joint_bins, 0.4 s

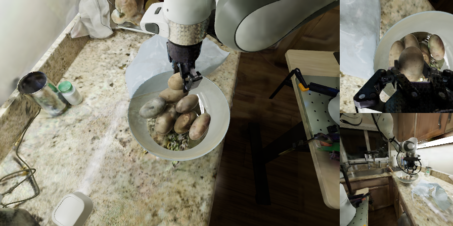R joints 12 15 -9 -111 4 127 -29, 608 32 149, 0 0 -100, -49 87 0, 51. Camera 615 361 585, 4 -46 -89, -100 -7 -1

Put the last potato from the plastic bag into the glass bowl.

134 138 140 142 124 125 100 34
